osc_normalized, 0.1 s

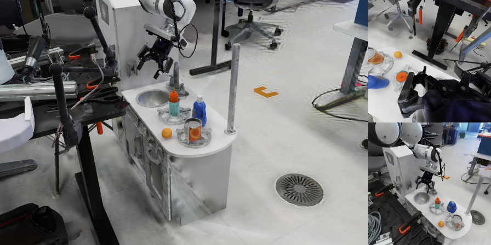R 537 107 161, -67 -22 -71, -47 87 17, 87. Camera 125 -1155 791, 35 76 -55, 91 -42 0

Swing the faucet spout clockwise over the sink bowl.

[0.066, -0.005, 0.033, 0.052, -0.075, -0.015, -0.08]
